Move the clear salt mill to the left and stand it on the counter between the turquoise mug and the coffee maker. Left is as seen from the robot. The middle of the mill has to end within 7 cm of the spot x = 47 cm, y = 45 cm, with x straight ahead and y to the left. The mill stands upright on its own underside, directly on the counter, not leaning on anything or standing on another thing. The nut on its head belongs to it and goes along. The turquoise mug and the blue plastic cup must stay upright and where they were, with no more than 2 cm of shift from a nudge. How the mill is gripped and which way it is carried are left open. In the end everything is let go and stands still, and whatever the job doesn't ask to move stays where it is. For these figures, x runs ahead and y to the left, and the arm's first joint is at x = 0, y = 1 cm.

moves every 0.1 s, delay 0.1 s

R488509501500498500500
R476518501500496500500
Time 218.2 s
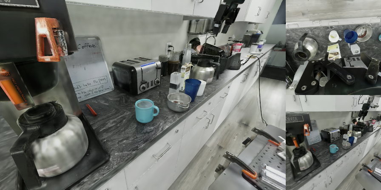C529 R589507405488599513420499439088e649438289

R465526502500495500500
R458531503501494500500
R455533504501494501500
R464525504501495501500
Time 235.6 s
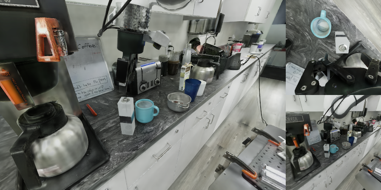C529 R485542338484599502485499401088e608445310

R502497499
R501497500
hold
hold
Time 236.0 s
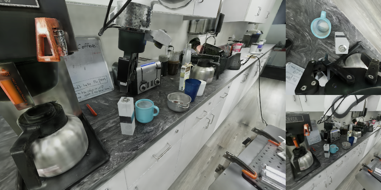C529 R486541338483599502486500401088e609444310

hold
hold
hold
hold
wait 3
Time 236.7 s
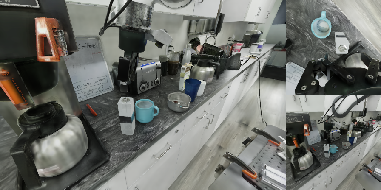C529 R486541338483599502486500401088e609444309

hold
hold
hold
hold
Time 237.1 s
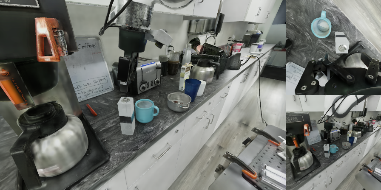C529 R486541338483598502486500401088e609444309

hold
hold
hold
hold
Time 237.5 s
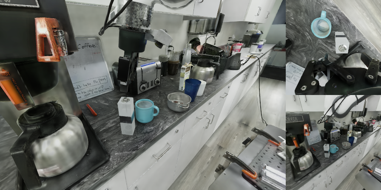C529 R486541338483598502486500401088e609444309

hold
hold
hold
hold
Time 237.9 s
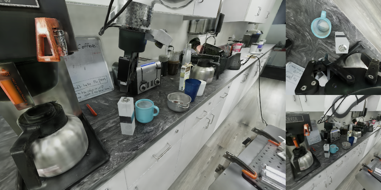C529 R486541338483598502486500401088e609444309

done
